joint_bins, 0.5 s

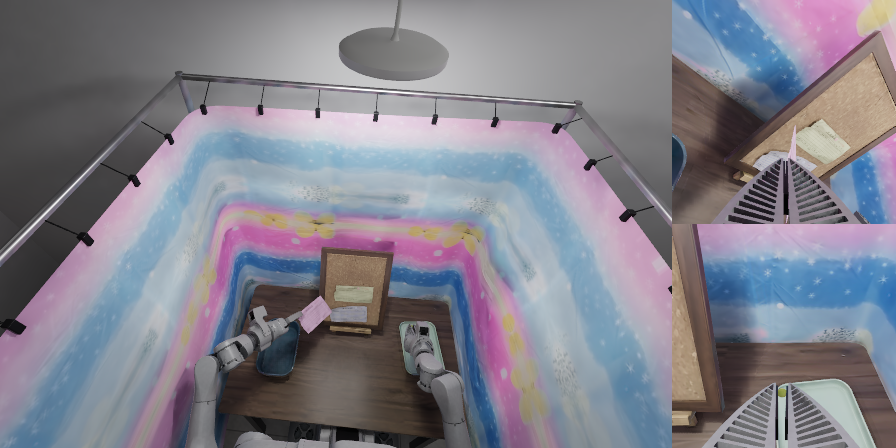R joints -82 -18 0 -134 47 -68 -37, 533 -237 203, 75 -2 -67, -2 -100 2, 8. L joints 88 30 -29 -118 -118 61 36, 499 229 292, 69 -51 -51, 11 -62 77, 1. Camera -47 70 1460, 66 4 -75, 9 -100 3

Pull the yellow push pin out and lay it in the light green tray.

113 101 134 147 133 157 147 13 155 123 118 111 112 101 152 0
